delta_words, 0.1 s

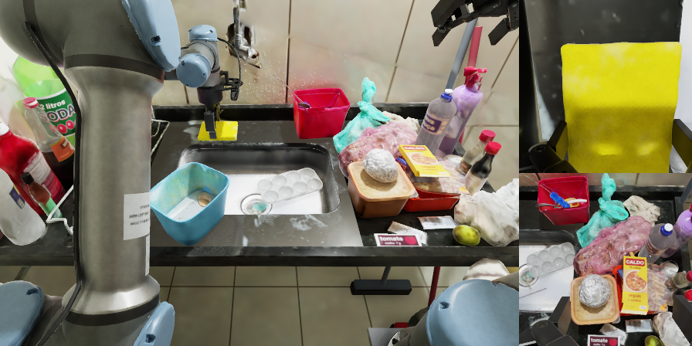R 331 198 528, -1 87 49, 100 0 1, 87. L -157 598 857, 0 100 0, -2 0 -100, 87. Camera 613, -1 68 73, 100 2 0

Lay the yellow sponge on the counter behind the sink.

L up 17 tipaway 0 open 1
